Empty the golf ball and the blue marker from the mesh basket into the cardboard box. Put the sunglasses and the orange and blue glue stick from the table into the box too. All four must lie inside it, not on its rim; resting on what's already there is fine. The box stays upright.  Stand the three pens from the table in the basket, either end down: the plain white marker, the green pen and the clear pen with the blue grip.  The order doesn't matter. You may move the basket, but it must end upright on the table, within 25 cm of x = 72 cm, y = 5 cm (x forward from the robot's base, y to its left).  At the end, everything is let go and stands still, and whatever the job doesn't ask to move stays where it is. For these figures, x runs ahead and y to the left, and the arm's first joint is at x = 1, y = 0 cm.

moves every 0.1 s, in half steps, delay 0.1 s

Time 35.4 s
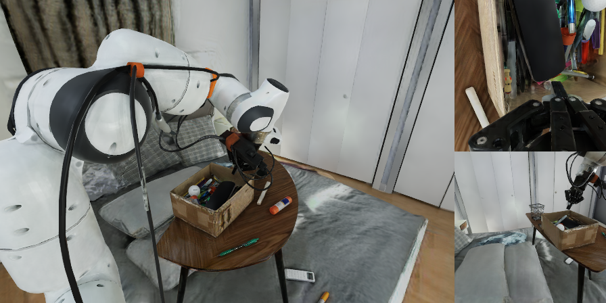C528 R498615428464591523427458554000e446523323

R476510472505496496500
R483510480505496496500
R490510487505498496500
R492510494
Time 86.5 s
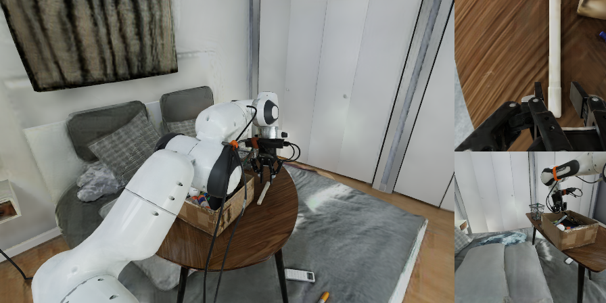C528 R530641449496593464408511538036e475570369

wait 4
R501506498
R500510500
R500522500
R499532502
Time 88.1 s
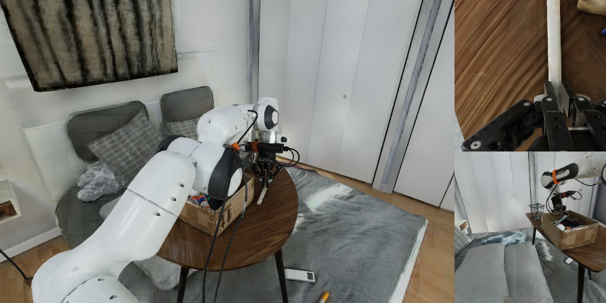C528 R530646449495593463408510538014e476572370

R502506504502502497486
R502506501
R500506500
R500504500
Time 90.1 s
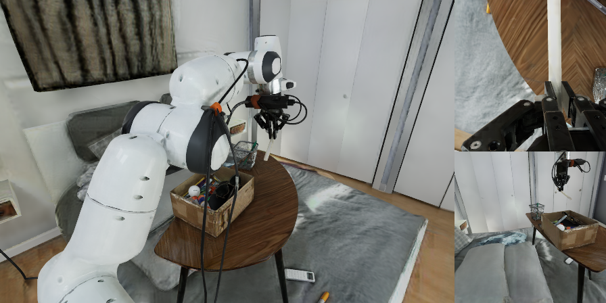C528 R537595458510600501411508544014e470545354

R462472564538494486490
R457480568539494484490
R456484569539494484490
R454484568539494484490
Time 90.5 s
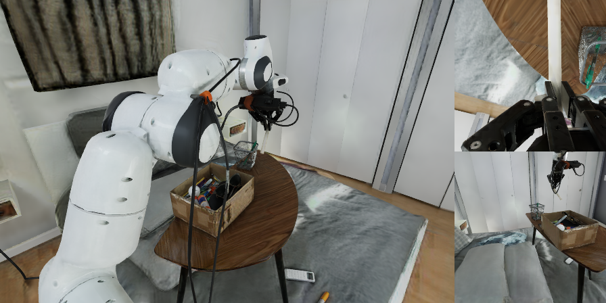C528 R533591472518595527410505544014e465538348

R456484569541496486490
R457482570541496486490
R459482572539496484490
R468482549527496488490
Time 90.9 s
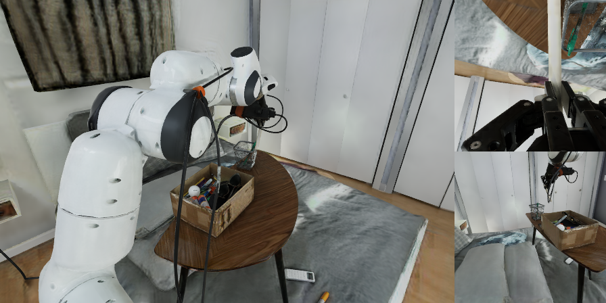C528 R528590485525584549410501544014e462535345

R471482546522496487490
R474478545521496486490
R475478546519496484490
R480482540514496488490
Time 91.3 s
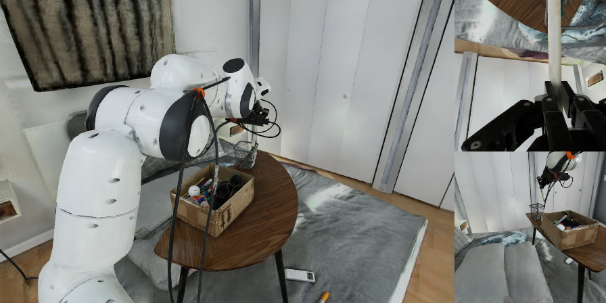C528 R525590493528574561410498544014e461535345

R484486538511496488490
R491488536510496487490
R492492534508496489490
R492494534506496489490
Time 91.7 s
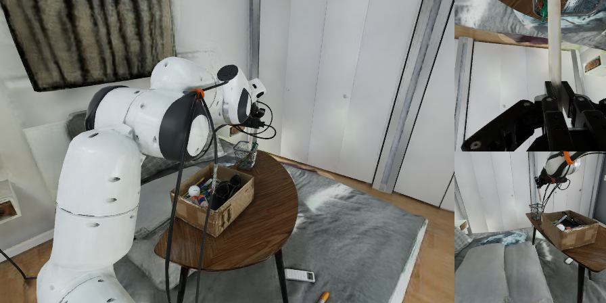C528 R522589496530568567410497543014e461535346

R492494534506496489490
R492492537506496489490
R492492537506496489490
R494492531504496491490
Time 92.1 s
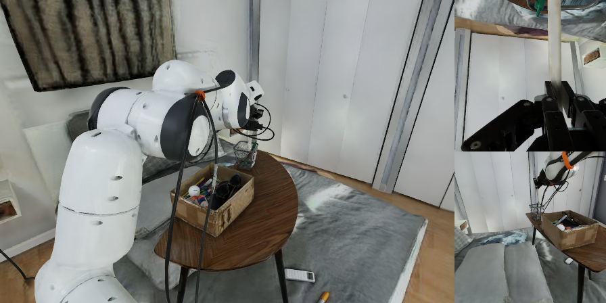C528 R521589499531564571410497543014e461536347

R496492525502496491490
R497492520499498492490
R500490517498498493490
R497488518496496492490
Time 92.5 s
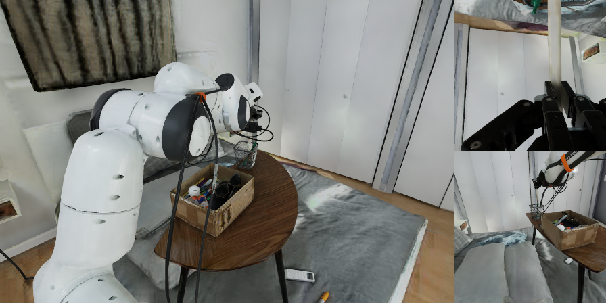C528 R521590500532562572410496543014e461537348

R497488518496496492490
R500488517498498493490
R502492514
R506498509
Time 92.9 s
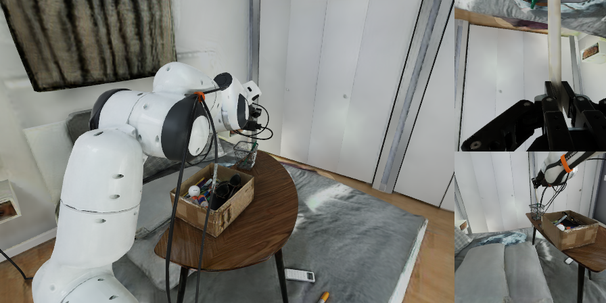C528 R520589502533561572409499542014e460537349

R506502505
R506502502
hold
hold
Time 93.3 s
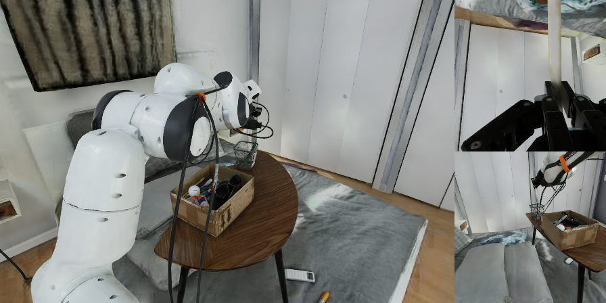C528 R521588503533561572409500542014e461538350

hold
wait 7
R481504516499500502490
R466508532498500503490
R463526532
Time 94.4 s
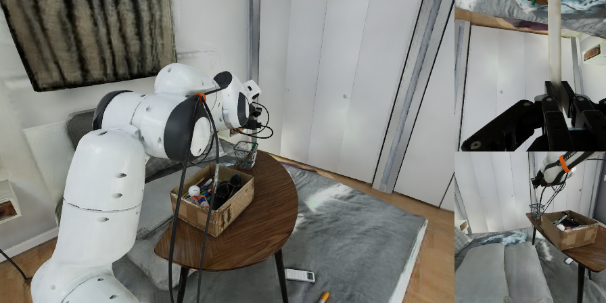C528 R520589503533562571409500542014e461538350

R471544526
R486566512
R499580502
R499584494
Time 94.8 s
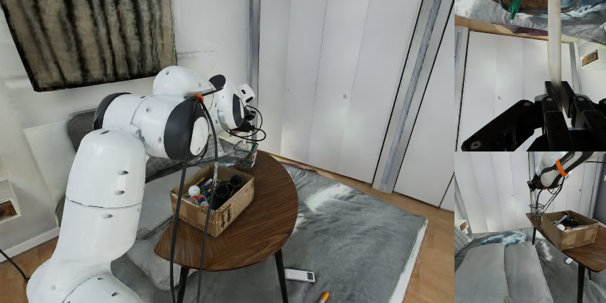C528 R515595506532564570409500542014e459540353

R497582490
R494560491
R492548491
R492538491
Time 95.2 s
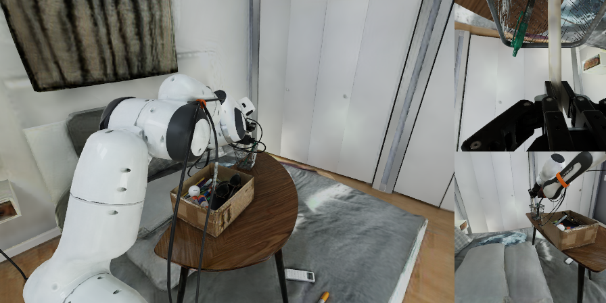C528 R515606505533564570410500543014e460542356

R493534492
R493530492
R495526494
R495518496
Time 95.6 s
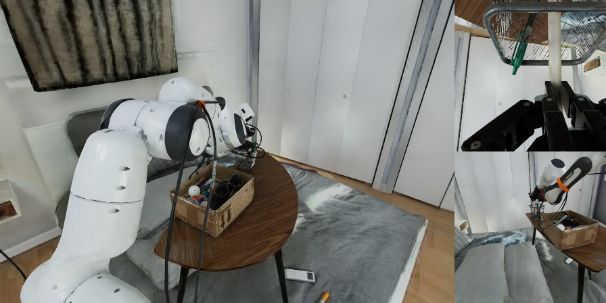C528 R514612504533564570410500543014e459543357

R495518496
R495518496
R495520496
R495520496
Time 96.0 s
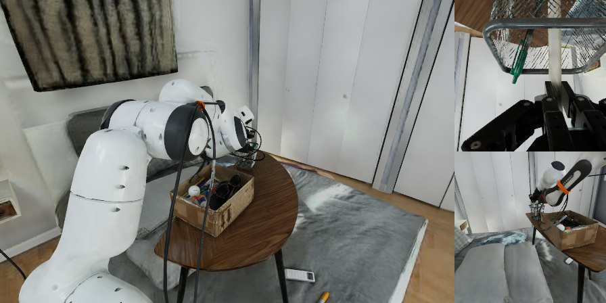C528 R514615503533564570410500543014e459543358

R495514496502498501516
R495510496503498500516
R497504498504498501516
R497502498504498501508
